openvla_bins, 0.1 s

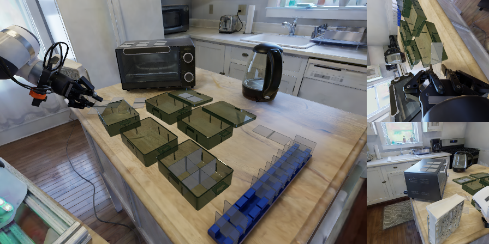R -332 -74 736, 82 46 34, -57 70 43, 36. Camera 384, -4 -84 -54

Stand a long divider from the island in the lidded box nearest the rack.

128 128 128 128 128 128 104
